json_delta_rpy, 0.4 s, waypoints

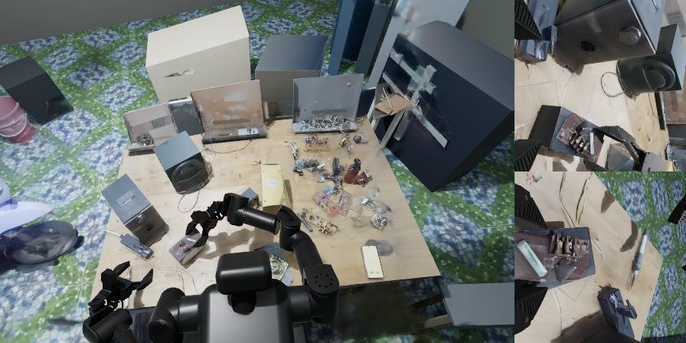R 383 256 95, -33 64 -69, 87 48 3, 70. L 266 447 167, 76 -31 -56, -38 -93 0, 108. Camera -136 -41 1393, 56 -4 -83, -10 -100 -2

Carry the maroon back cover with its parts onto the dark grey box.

{"right": {"position": {"x": 1.8, "y": -1.7, "z": 13.1}, "rotation": {"roll": 0.0, "pitch": -0.1, "yaw": 0.0}, "grip": 0.89}}
